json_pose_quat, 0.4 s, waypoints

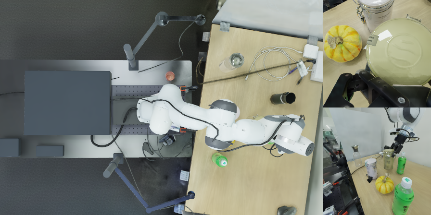R 547 -95 188, -40 30 -87, 63 78 -3, 84. Camera -67 -12 2013, 3 1 -100, 100 0 3
{"arm": {"position": [0.547, -0.095, 0.188], "rotation": [0.248, -0.325, -0.910, -0.074], "gripper": 0.084}}

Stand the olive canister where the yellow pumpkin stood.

{"arm": {"position": [0.562, -0.036, 0.144], "rotation": [0.246, -0.331, -0.907, -0.087], "gripper": 0.045}}
